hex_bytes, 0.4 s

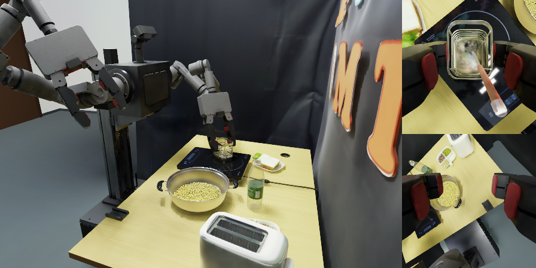R -317 220 797, 52 83 -20, -76 34 -56, 106. L 120 525 1250, 19 91 -36, -88 0 -47, 103. Camera 652, 0 34 94, 100 0 0

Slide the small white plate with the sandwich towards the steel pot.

80080080080080080000088B80A6AA7FC80380D000
